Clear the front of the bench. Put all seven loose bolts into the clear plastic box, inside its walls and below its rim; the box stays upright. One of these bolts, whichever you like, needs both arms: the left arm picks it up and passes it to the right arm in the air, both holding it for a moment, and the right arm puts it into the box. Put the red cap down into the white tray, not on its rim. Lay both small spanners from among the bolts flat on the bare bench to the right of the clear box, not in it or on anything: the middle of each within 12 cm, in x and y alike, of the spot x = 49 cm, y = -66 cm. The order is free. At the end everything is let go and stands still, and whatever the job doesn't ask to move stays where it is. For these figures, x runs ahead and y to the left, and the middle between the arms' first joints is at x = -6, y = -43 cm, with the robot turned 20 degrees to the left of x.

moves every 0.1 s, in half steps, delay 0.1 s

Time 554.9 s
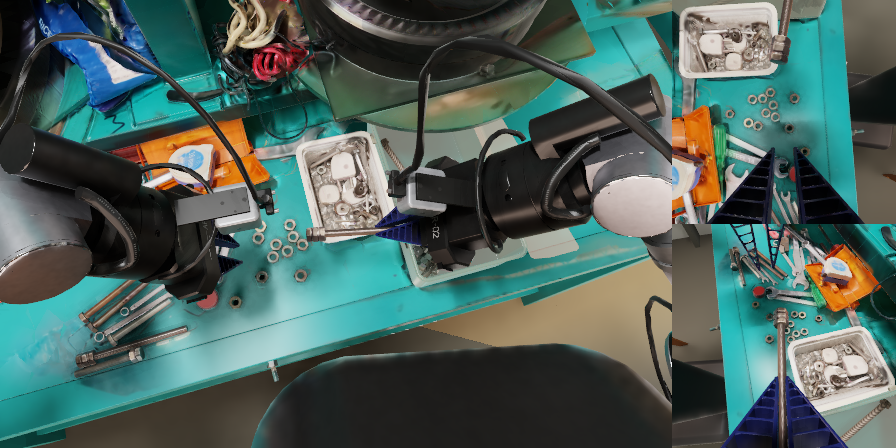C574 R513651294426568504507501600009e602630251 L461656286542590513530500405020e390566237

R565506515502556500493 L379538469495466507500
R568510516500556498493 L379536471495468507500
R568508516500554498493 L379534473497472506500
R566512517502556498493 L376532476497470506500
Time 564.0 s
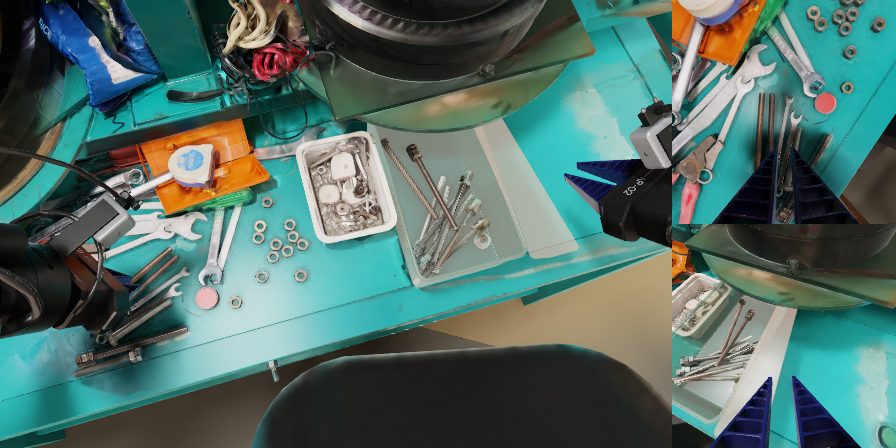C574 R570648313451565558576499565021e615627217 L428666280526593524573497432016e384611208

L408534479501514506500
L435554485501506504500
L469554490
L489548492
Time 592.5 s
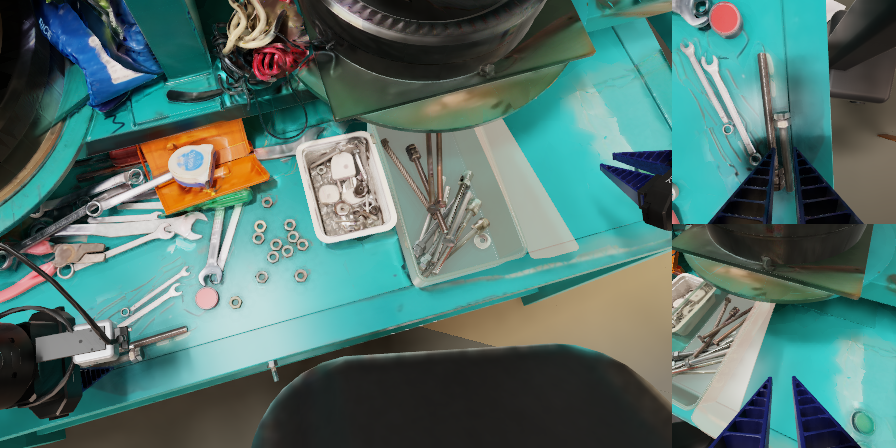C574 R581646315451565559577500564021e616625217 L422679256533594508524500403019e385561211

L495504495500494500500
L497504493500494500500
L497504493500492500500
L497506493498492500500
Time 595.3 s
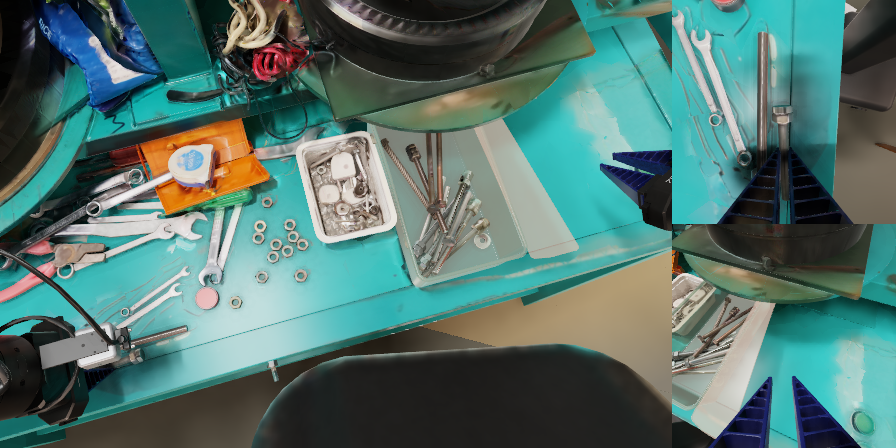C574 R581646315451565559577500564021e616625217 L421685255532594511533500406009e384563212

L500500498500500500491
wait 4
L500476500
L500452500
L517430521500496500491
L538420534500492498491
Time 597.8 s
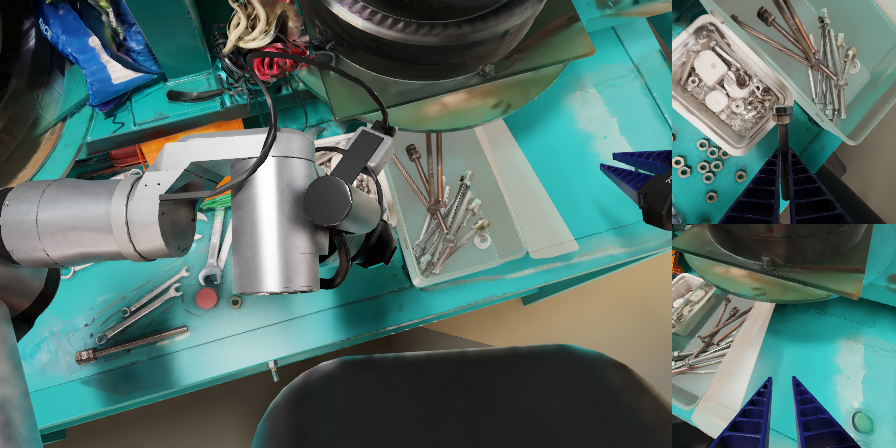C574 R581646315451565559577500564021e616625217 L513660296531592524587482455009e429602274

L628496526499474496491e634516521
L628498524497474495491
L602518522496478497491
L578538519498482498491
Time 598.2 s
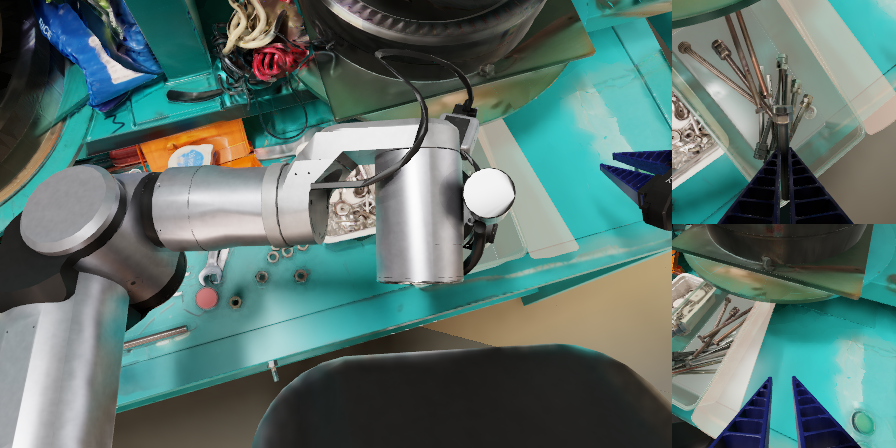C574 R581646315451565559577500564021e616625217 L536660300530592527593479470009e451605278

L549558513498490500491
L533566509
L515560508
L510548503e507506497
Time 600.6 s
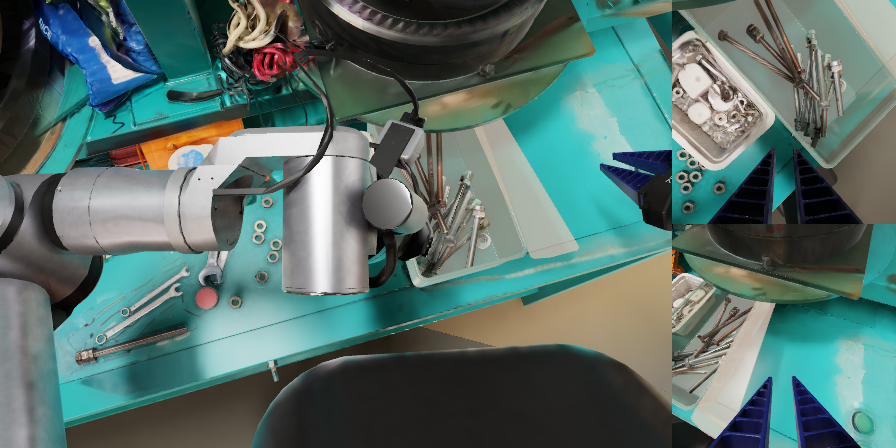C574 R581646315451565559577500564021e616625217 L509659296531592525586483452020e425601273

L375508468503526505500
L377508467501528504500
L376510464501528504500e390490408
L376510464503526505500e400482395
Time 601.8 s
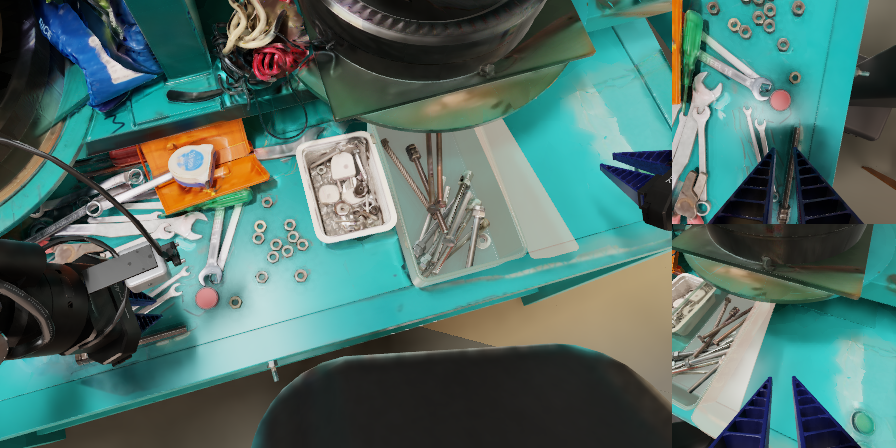C574 R581646315451565559577500564021e616625217 L438665270534593514543498410020e384565217

L407538442499518506500
L428552455499512504500
L463552475
L485548490
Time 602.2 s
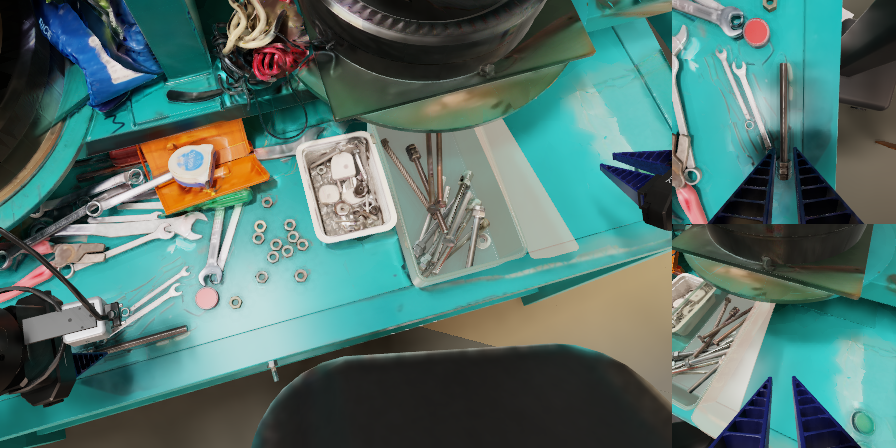C574 R581646315451565559577500564021e616625217 L421674260532594511531500405020e387557212

L499528496
L501510496
hold
hold
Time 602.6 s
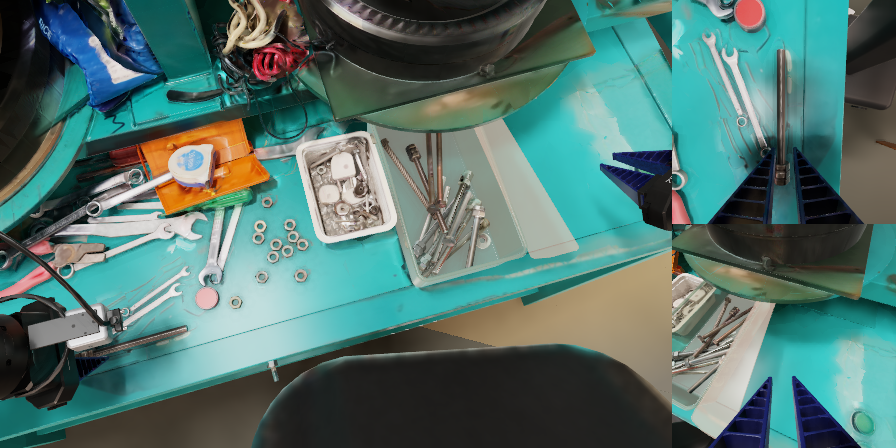C574 R581646315451565559577500564021e616625217 L421678260532594511531500405020e386560213

hold
L504514503500502500500
L505526509500504500500
L503528507
L500526502
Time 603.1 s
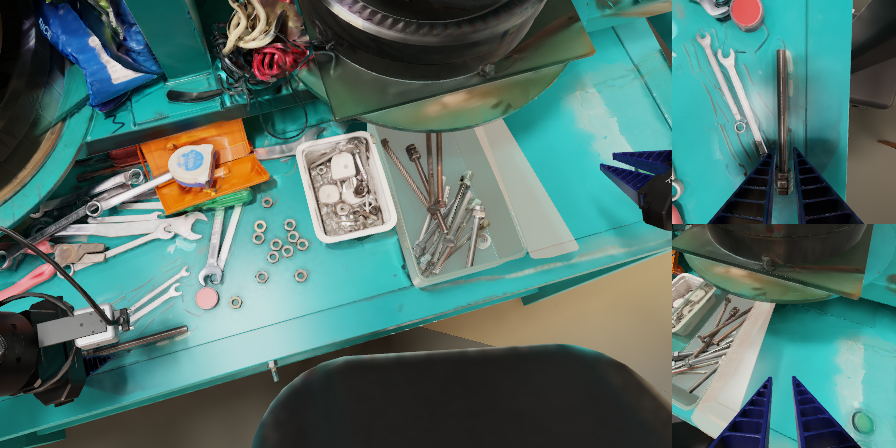C574 R581646315451565559577500564021e616625217 L422681261533594510529500404020e384563214

L500518500
L500512498
L500506500500500500480
L500504498500500500480
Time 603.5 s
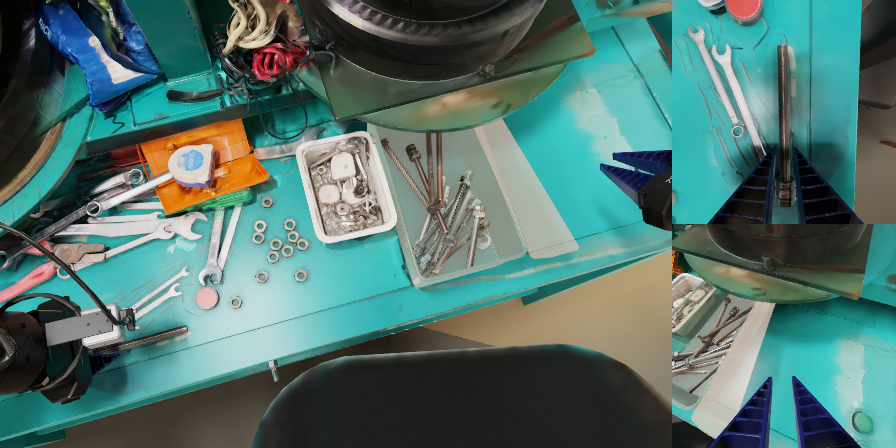C574 R581646315451565559577500564021e616625217 L422684261533594510529500404009e383567215

L498502500500500500491
L498502498500500500491
L500502498500500500491
hold
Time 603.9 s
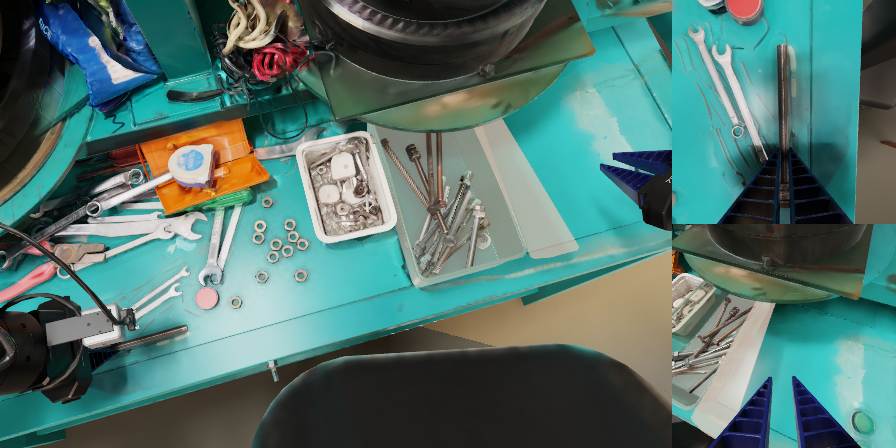C574 R581646315451565559577500564021e616625217 L422684261533594510529501404009e383567215

hold
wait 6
L500476498
L500452498
L522428517500494500491
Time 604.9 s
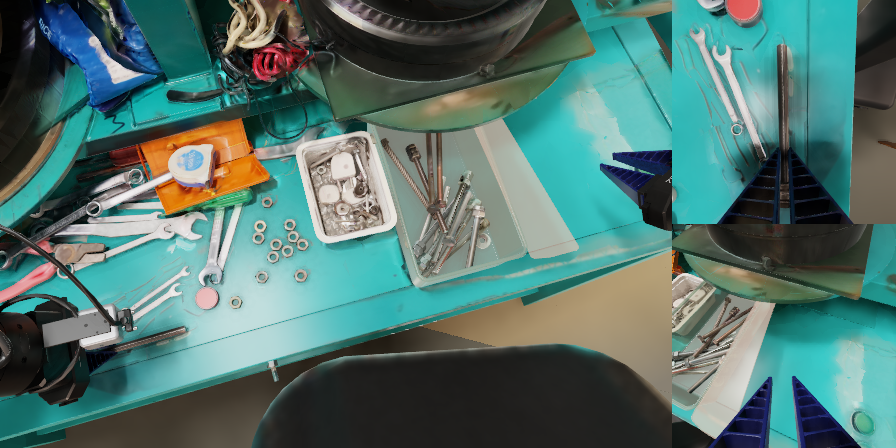C574 R581646315451565559577500564021e616625217 L421680260533594510530500404009e384564214

L544420528498486498491
L582436552499478494491
L604460567497468492491
L621468574497468490491
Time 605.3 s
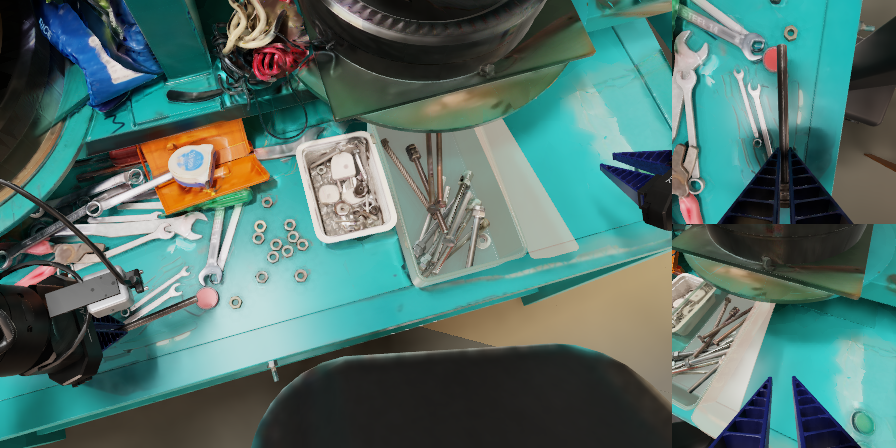C574 R581646315451565559577500564021e616625217 L435668269533593513547495412009e385565217

L619468573497468492491
L624468568499466492491
L625472562499466492491
L630476551497468492491
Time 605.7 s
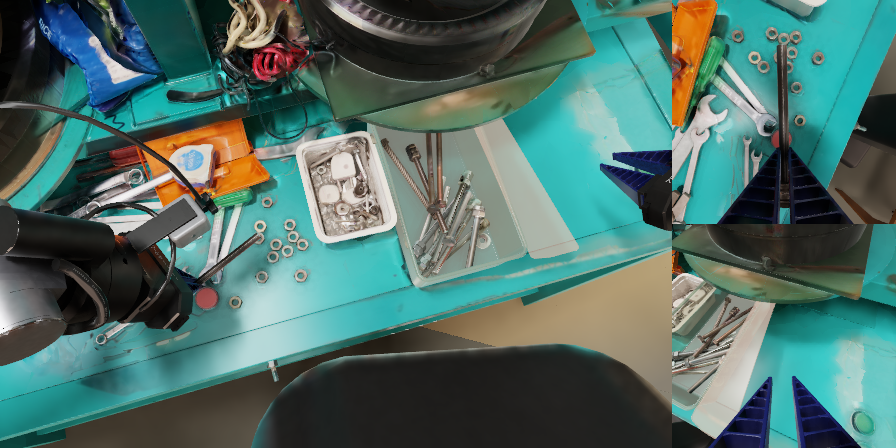C574 R581646315451565559577500564021e616625217 L460663283534592519569489429009e386588235

L631480545497466492491e574594622
L632484535497466492491e595582616
L633486529497468492491
L634492521497468493491
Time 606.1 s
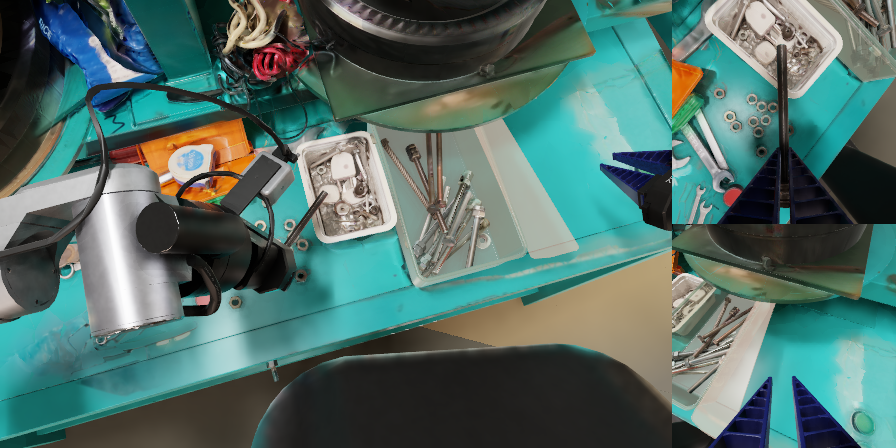C574 R581646315451565559577500564021e616625217 L484660290534591525584483448009e400603256

L635494517497468493491
L634496513495468493491
L631496514495466493491
L631498514497466493491
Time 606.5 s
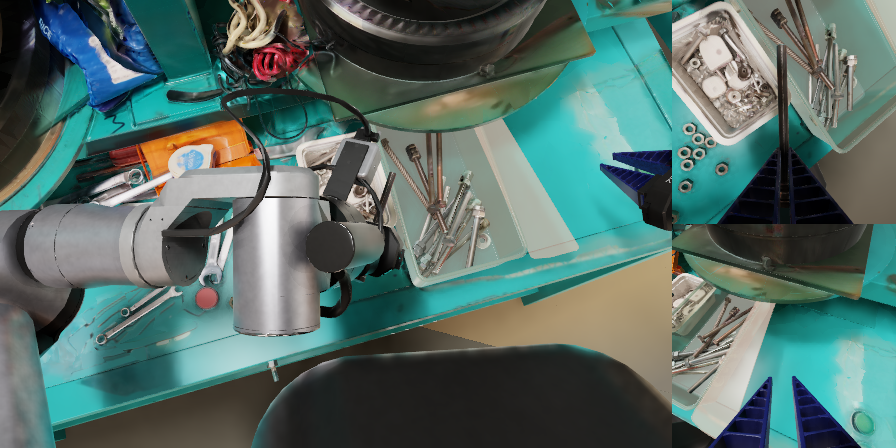C574 R581646315451565559577500564021e616625217 L515659294531590531594476475009e431610273

L631498514497466493491
L607518529497472495491
L584536548496476497491
L538548562498486500491e538490501
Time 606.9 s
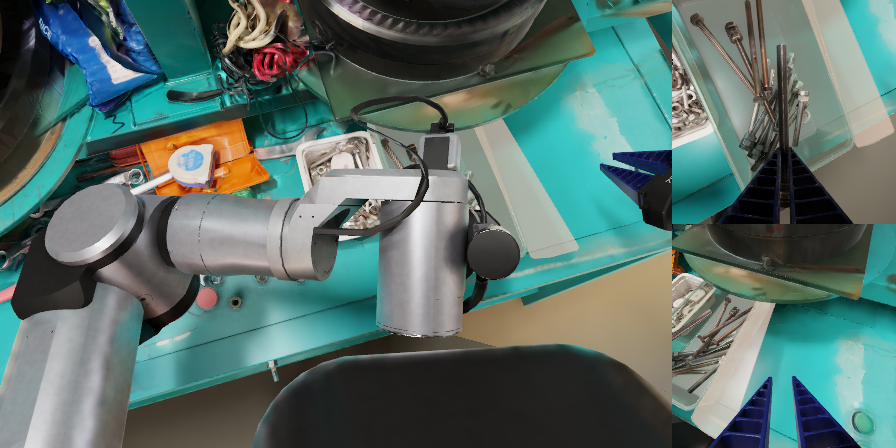C574 R581646315451565559577500564021e616625217 L536661298529589534596472493009e452611276

L507546564e506488503
L487542567
L489538561
L489532551
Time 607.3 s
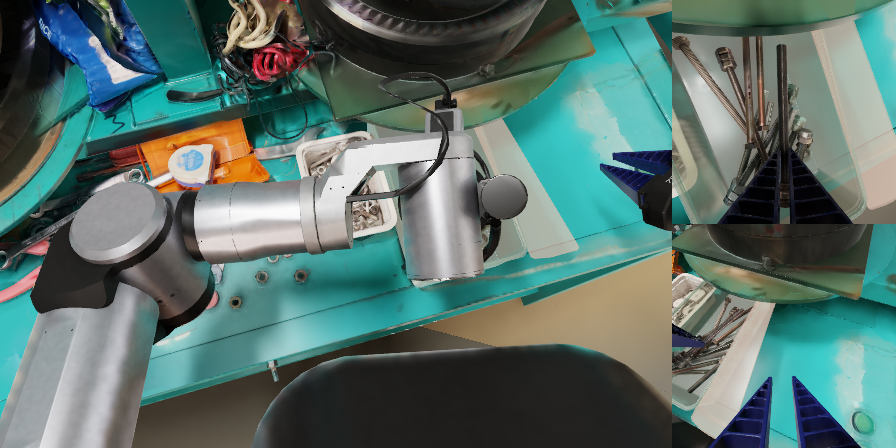C574 R581646315451565559577500564021e616625217 L539671313528589535596471497009e456610276

L490526541
L495514522498500500514
L497506506498498500511
L502500498500500500508
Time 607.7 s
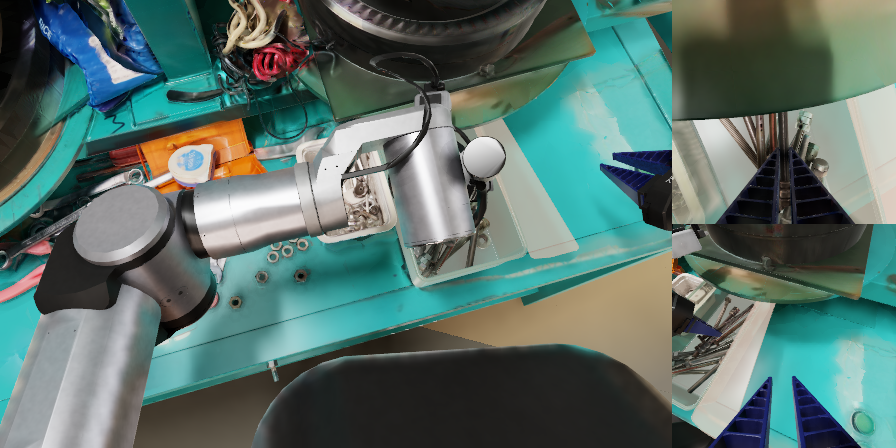C574 R581646315451565559577500564021e616625217 L537674318528590535596471497015e456611276

Le499492504
hold
hold
hold
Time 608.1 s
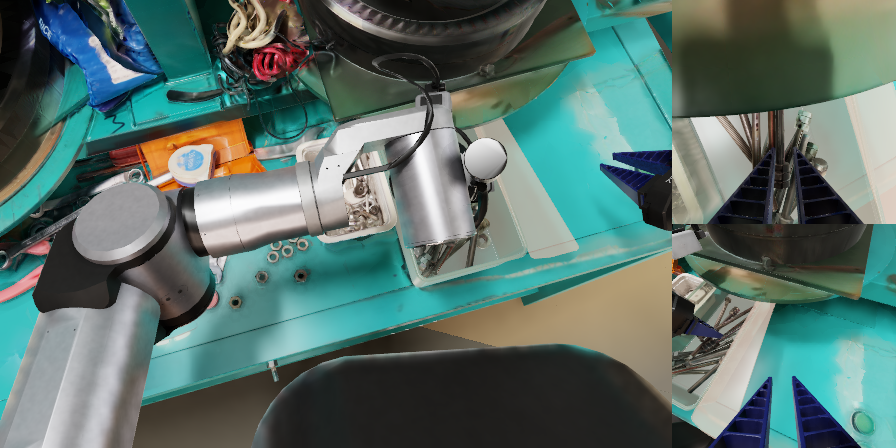C574 R581646315451565559577500564021e616625217 L538674318528590535596471497019e456610276

hold
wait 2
L501474492
L503450482
L494422457502504498500
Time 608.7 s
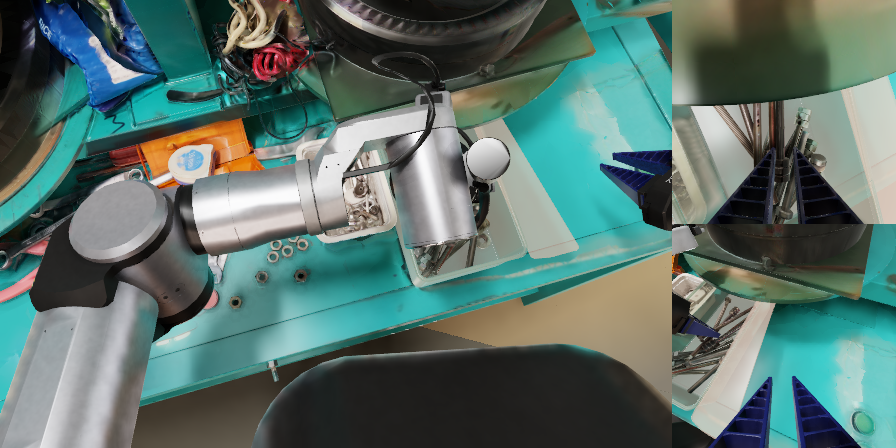C574 R581646315451565559577500564021e616625217 L538670316527590535596472498019e454608277

L479412432502506500500
L435442434504518503500
L396478447505528505500
L369504455505528509500
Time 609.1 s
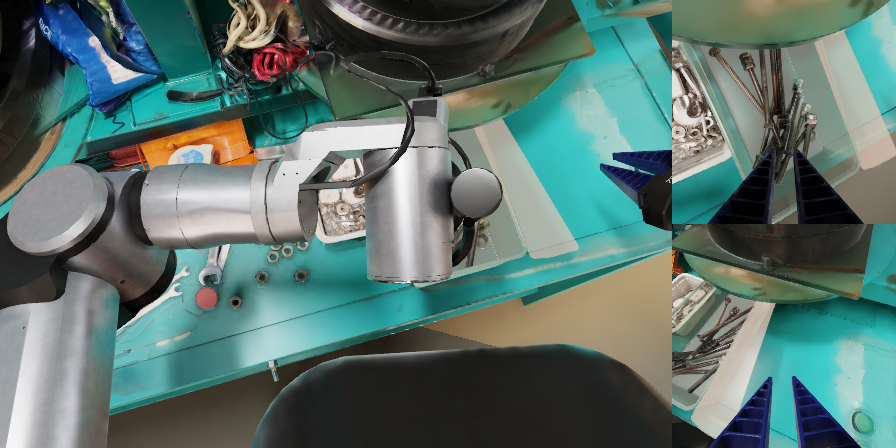C574 R581646315451565559577500564021e616625217 L528658305529589534596473489019e444604277

L375506456505528507500
L375508458505528507500
L373508456505528507500
L373508456505526507500e375494416
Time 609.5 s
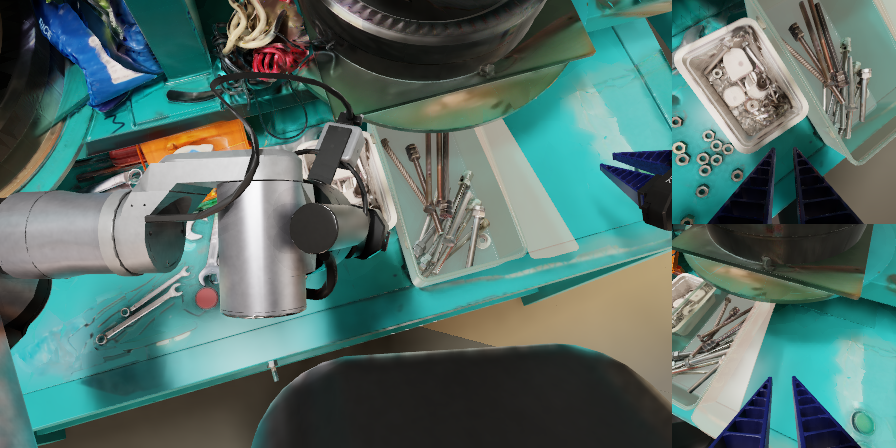C574 R581646315451565559577500564021e616625217 L500659297530590532593480468019e416603269

L373508456505526507500e379486398
L373510456505526505500
L373512456505524507500
L372516452503524508500
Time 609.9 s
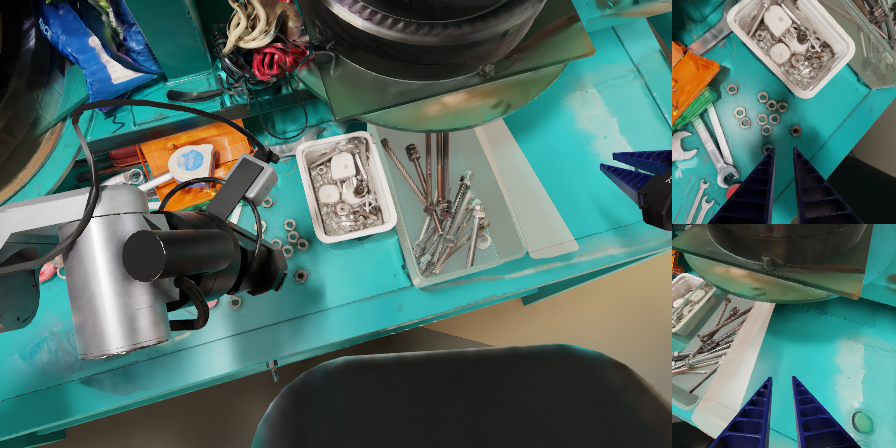C574 R581646315451565559577500564021e616625217 L470661288532590530584487447019e391593244

L373518452503526507500
L372520452505526509500
L372524448505526509500
L375526444503526508500
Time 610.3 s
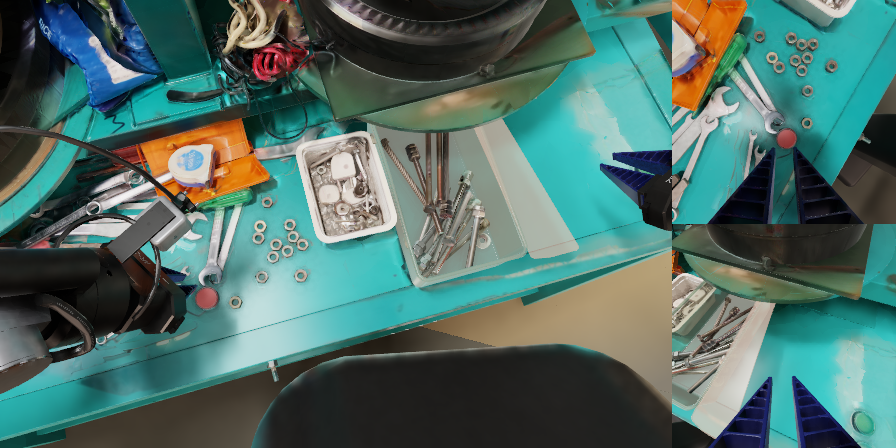C574 R581646315451565559577500564021e616625217 L445664278534590526570494429019e383571221

L368528447503522510500
L389542456503518508500e523446479
L404554464503514507500e507486493
L443558476499506504500
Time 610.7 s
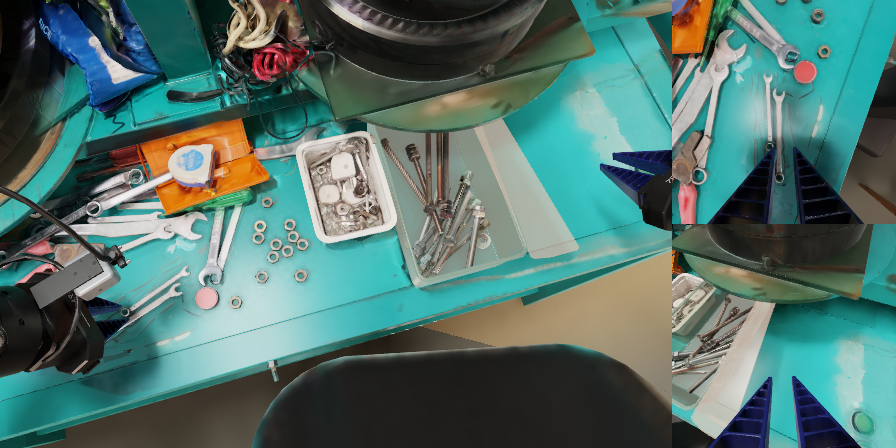C574 R581646315451565559577500564021e616625217 L426670270534591524559499419019e387557213

L479552491
L498530498
L498510498
hold
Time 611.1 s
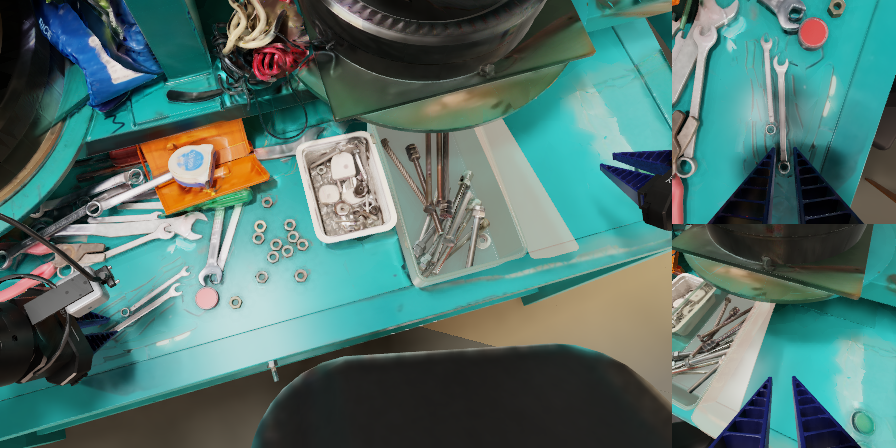C574 R581646315451565559577500564021e616625217 L422678268533592523558500418019e385561214

hold
L498514502
L496526501500498500500
L498528500
L498526498
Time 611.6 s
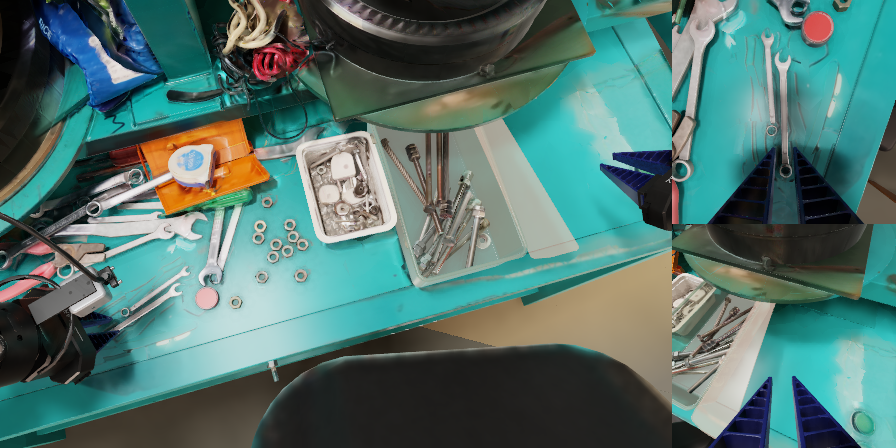C574 R581646315451565559577500564021e616625217 L421681268533591523558500419019e384564214

L500518498
L500512500
L500506500
L498504498
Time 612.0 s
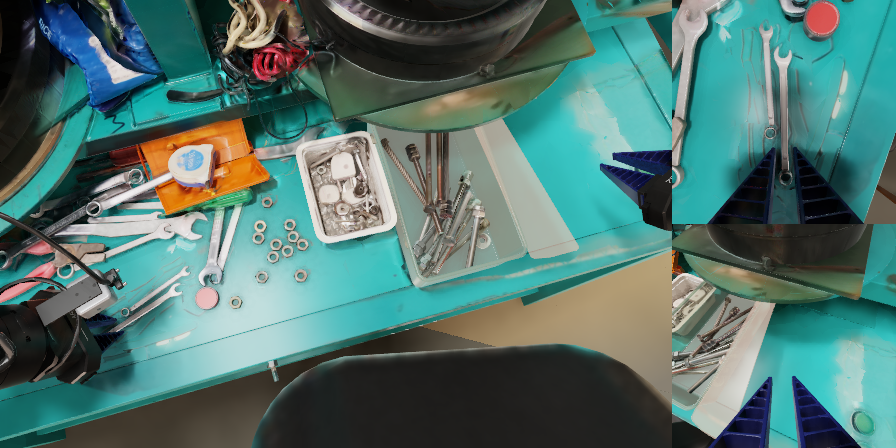C574 R581646315451565559577500564021e616625217 L421685268533591524558500419019e383567215

L498504498500498500480
L498504498500498500480
L500502498500500500493
L501502496500500500494
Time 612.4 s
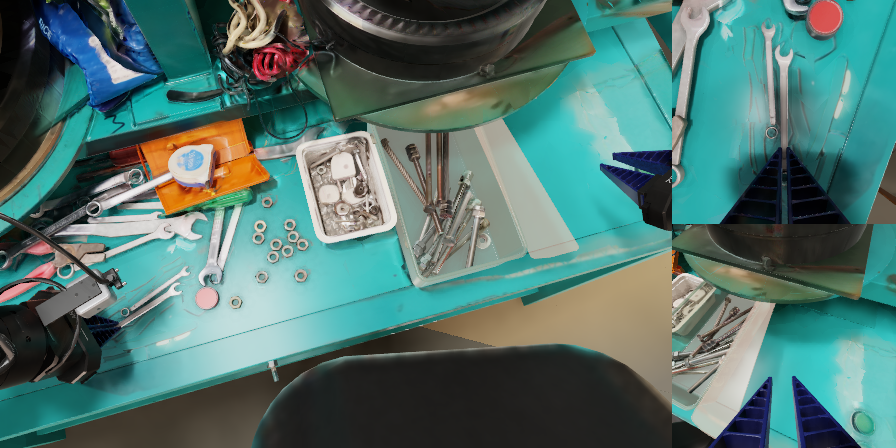C574 R581646315451565559577500564021e616625217 L421685268533591524559500419007e383567215

L501502496500500500494
L501502496498500500494
hold
hold
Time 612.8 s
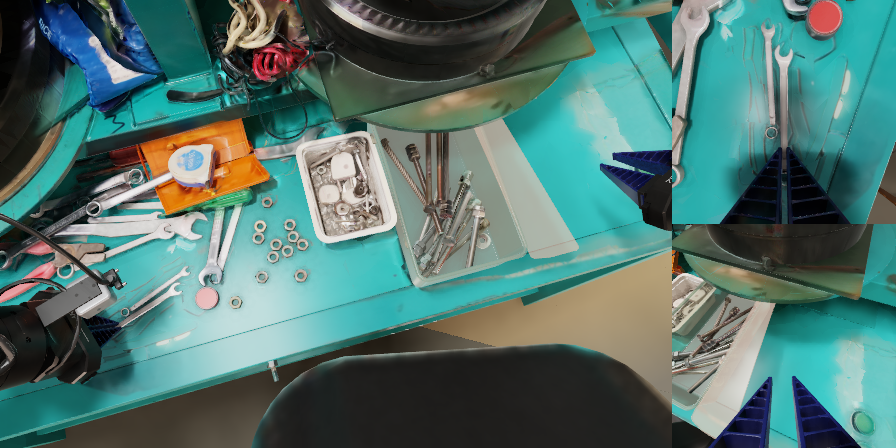C574 R581646315451565559577500564021e616625217 L421685268533591524559500419007e383567215

hold
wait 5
L500480498
L500458498
R479502493500492500506 L516432512502504500494
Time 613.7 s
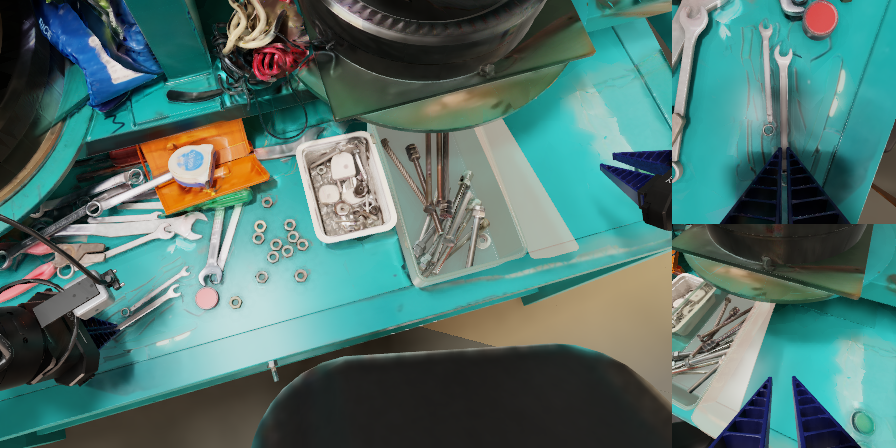C574 R581646315451565559577500564021e616625217 L421682268533592523559499420007e384565215

R456504484500484500506 L534420519502508498494
R421508471500470500500 L569432538505518495494
R396510461500462498500 L596452550505524495494
R383508457500458498500 L614460554505528493494
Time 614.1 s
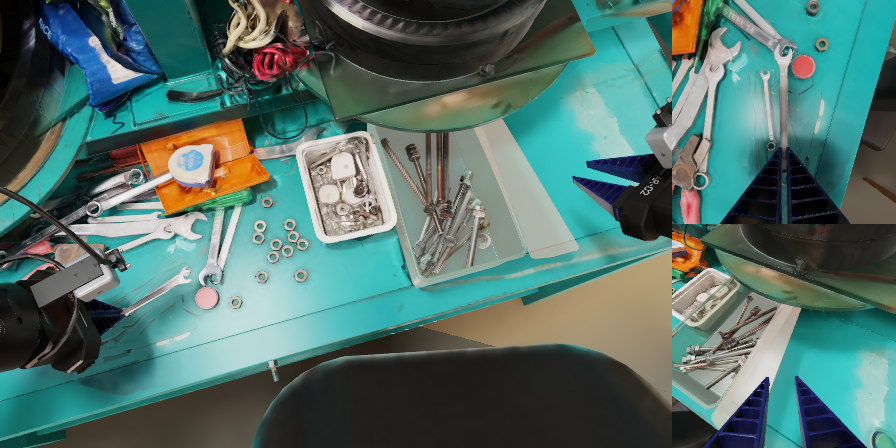C574 R567648310442565549564499577027e616626220 L433669273537591520551498414007e385563216

R377506454500454500500 L615462557507530491494
R377506456498452498500 L616464553507528491494
R376506460498452498500 L616466549505526491494
R376502462500450498500 L619468543505526493494
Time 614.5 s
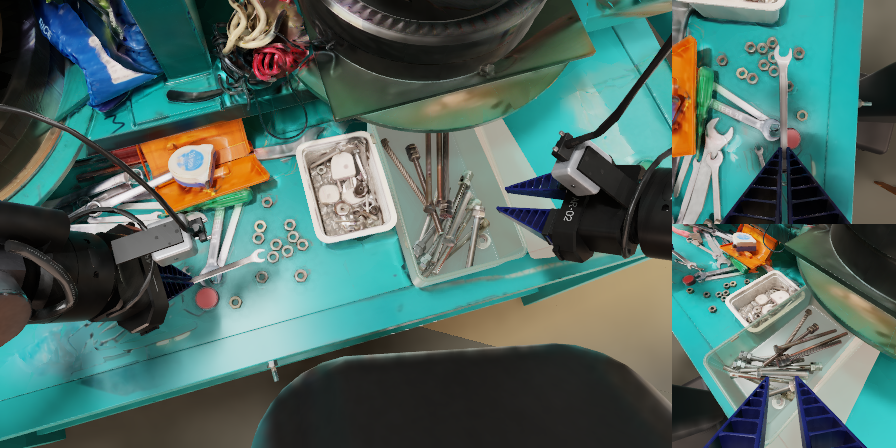C574 R545649303431566530539500592027e614627229 L454663282545588515535498406007e383581226

R378500465500450498500 L620472539505524493494e540596601
R377500467500452498500 L615476530505524493494e551580594
R377500469498454500500 L608478525505522493494
R400504476498462500500 L576484517503514494494
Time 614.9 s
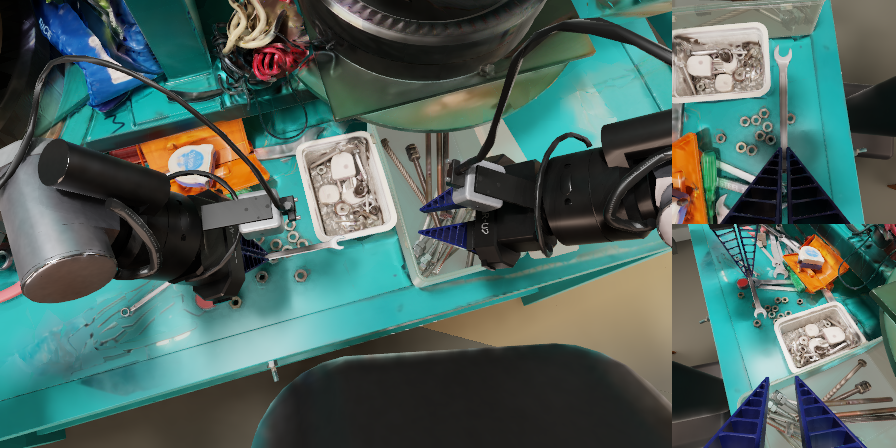C574 R517649295425567501501500600027e606628248 L481658289552585508516499401007e391599246

R422508481500470498500 L551490511503510496494
R445516488500486498500 L521496507
R461518492 L506498503
R471520494
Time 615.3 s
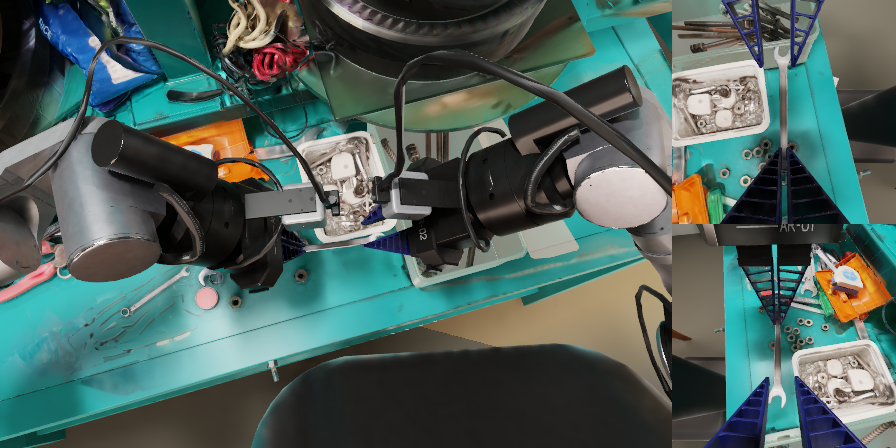C574 R505651292426567492489499599027e598629258 L487657290554584506511500401007e396603252

R473520494
R482512496500498502474
R494504499500498502474
R498502500498500500487
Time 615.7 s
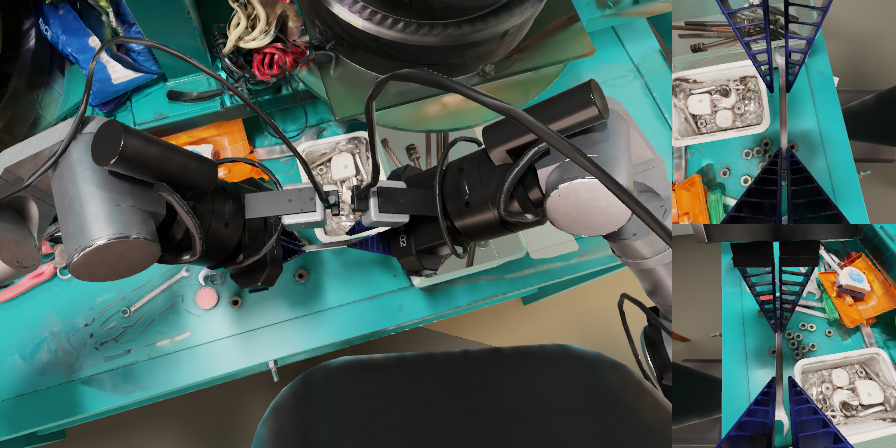C574 R501654291426567492488499599007e595631258 L487657290554584507512500401007e396603252

R500502502500502500494
R500502502500500500494
R500502500500500500494
hold
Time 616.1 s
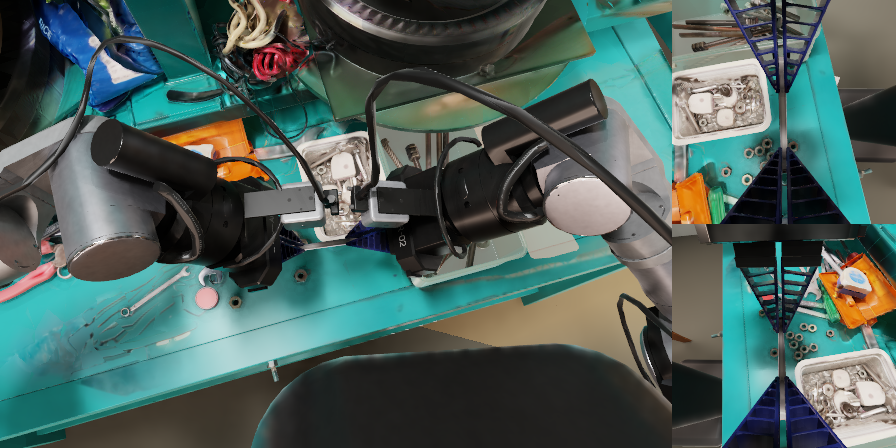C574 R501654291426567491488500599007e595631258 L487657290554584507512500401007e396602252

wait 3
L502498500500500500519
L502498500500500500519
L500500500500500500514
hold
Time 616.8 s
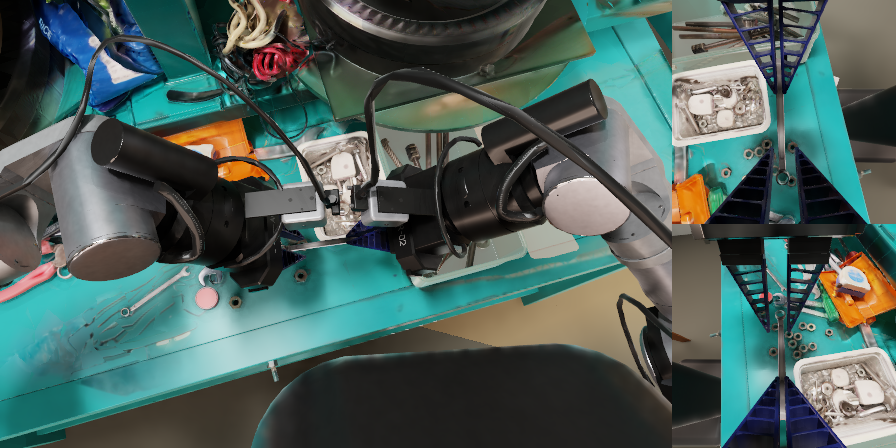C574 R501655292426567492489499599007e595631258 L487656290554584506511500401024e396602252

hold
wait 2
L484482500
L468462498
R520486503 L433476490499488504493
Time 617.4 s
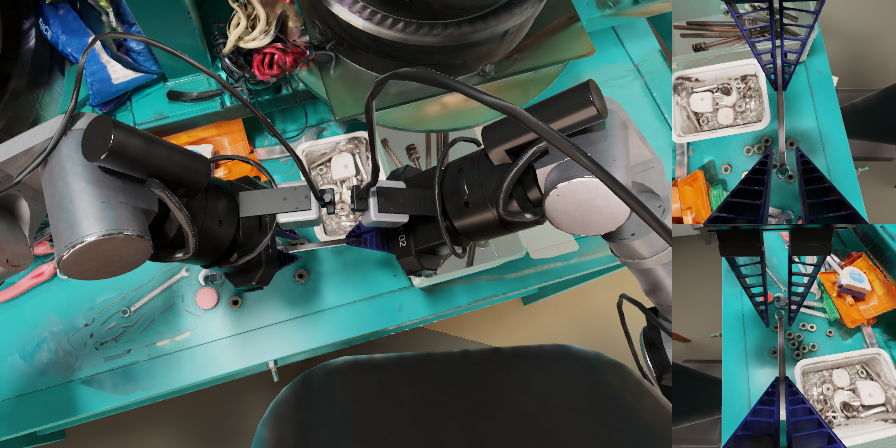C574 R501655291426567492489500599007e596631257 L484653290554584506511500401024e393599248

R540472506 L404502480497476508493
R577476525504522501494 L385528470495470509500
R604488533504542503494 L381540469495468509500
R621498533503552505494 L378546465495468509500
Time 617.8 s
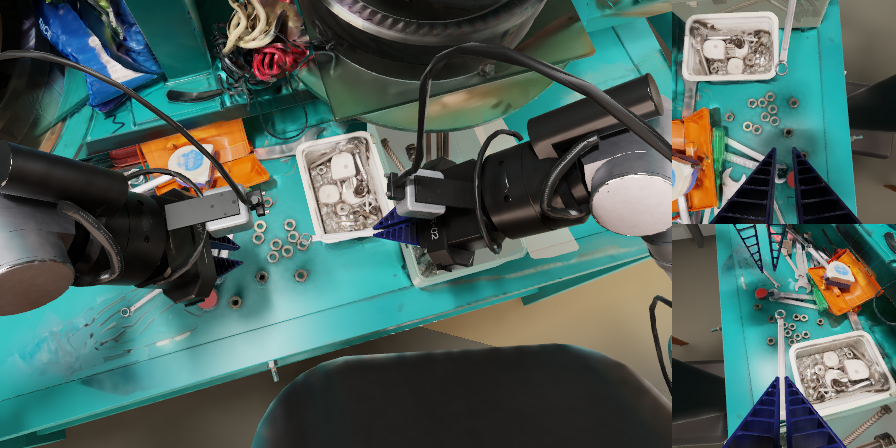C574 R512651294425566499499500600007e602629252 L465655286548587514528500404018e385589235

R625500534505552505494 L376546464495466509500
R628502534504552503494 L376548464495466509500e510384433
R628502536504552503494 L376550464495468509500
R628502536503552505494 L399558470495474509500
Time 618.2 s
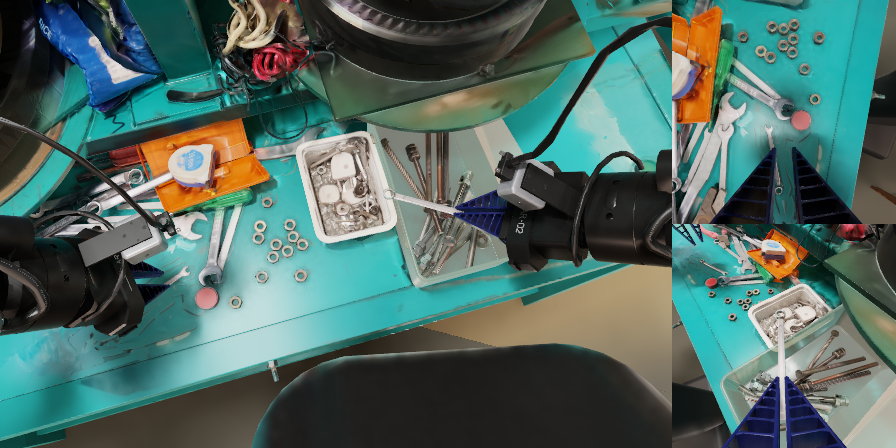C574 R541651302430563532540498592007e613628227 L437665279537590523552500415018e383569218

R626504536503550505494 L426566479495478507500e502492500
R628506540503552505494 L463560489498488502500e491524505
R627508544503554505494 L487552494
R627512546503556505494 L498526500
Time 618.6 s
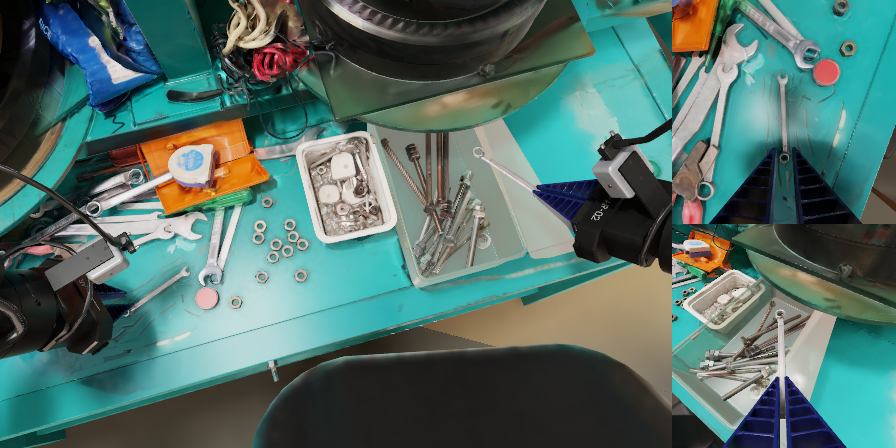C574 R563652309442561554567498574007e613629213 L427676276532591524560500420018e384566216

R623514546505556505494 L498506500
R619520547503554505494
R616526549503552505494
R592552547503542505494
